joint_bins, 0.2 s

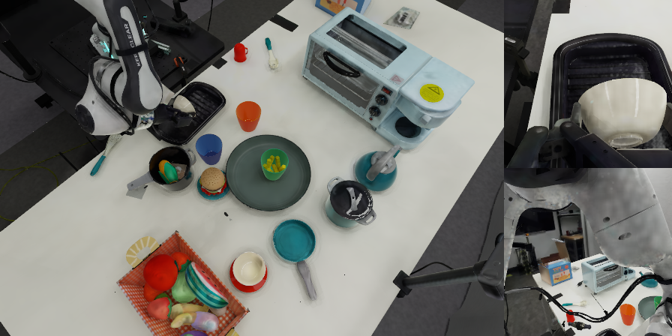R joints -9 22 -23 -139 54 112 13, 354 -59 54, -1 77 -64, 100 1 -1, 79. Camera 926 -401 880, -29 35 -89, 76 66 1

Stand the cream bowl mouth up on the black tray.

128 131 129 129 130 129 125 114
